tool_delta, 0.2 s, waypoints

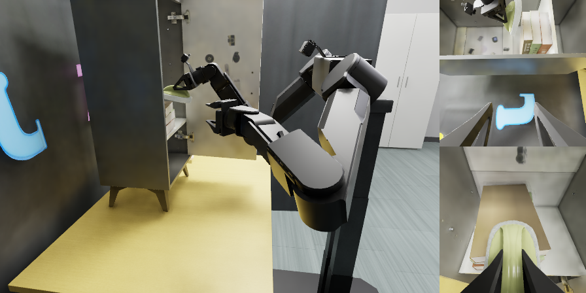R -184 174 1212, -90 42 12, 13 -1 99, 20. L -32 206 873, -70 0 71, -1 100 -1, 49. Camera 698, 0 34 94, 100 0 0

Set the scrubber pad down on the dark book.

R510494524499494499487 L500500500500500500501
